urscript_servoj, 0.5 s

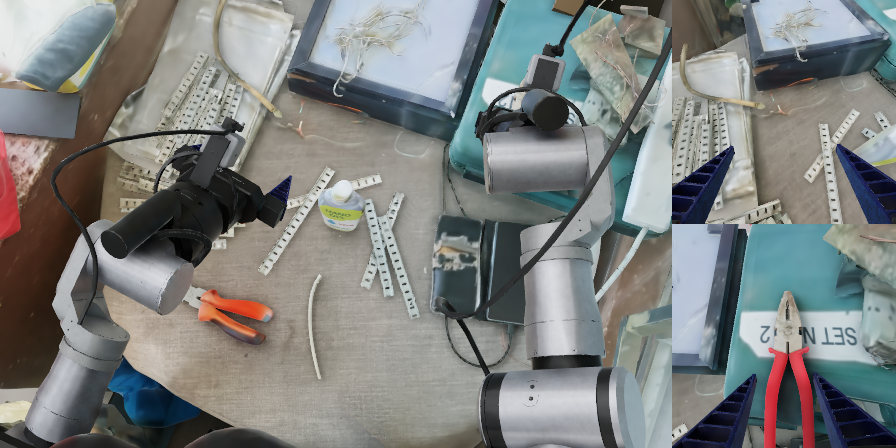R joints -70 -13 24 -38 -26 58 -71, 630 -104 129, 56 8 -82, 14 -99 0, 59. L joints 4 8 1 -119 14 54 96, 434 221 123, 80 -12 -59, -14 -99 2, 103. Camera 182 -12 1037, 23 10 -97, 40 -92 0
servoj([-1.2168, -0.2271, 0.4268, -0.6565, -0.4596, 1.0048, -1.2431]) # right
rq_move(110) # right
servoj([0.0687, 0.1416, 0.0144, -2.0847, 0.2454, 0.9470, 1.6724]) # left
rq_move(0) # left

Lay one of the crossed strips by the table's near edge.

servoj([-1.1156, -0.3541, 0.4631, -1.1385, -0.4834, 1.3257, -1.0942]) # right
rq_move(192) # right
